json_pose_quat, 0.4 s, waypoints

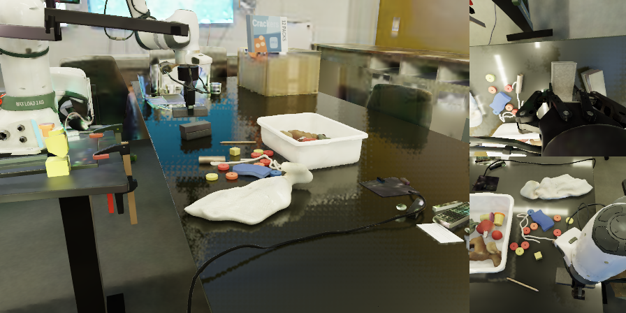R 472 245 147, -1 -1 -100, 8 100 -1, 50. Camera 195 -1127 463, 30 90 -33, 95 -31 0
{"arm": {"position": [0.472, 0.245, 0.147], "rotation": [0.003, -0.038, -0.999, 0.003], "gripper": 0.050}}

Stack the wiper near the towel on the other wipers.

{"arm": {"position": [0.520, 0.376, 0.140], "rotation": [0.008, 0.158, -0.987, 0.010], "gripper": 0.011}}
